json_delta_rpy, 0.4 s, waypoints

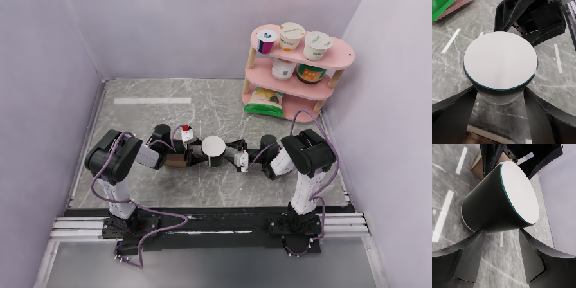R 290 -59 75, 16 97 -16, 67 1 74, 57. L 289 37 85, 14 -97 -18, -99 -15 5, 74. Camera -187 17 949, 51 -3 -86, -2 -100 3

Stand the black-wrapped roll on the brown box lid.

{"right": {"position": {"x": -1.5, "y": 5.1, "z": 11.7}, "rotation": {"roll": 0.2, "pitch": -0.9, "yaw": 1.6}, "grip": 0.64}, "left": {"position": {"x": -4.5, "y": -0.1, "z": 12.4}, "rotation": {"roll": -0.6, "pitch": -1.0, "yaw": -1.5}}}
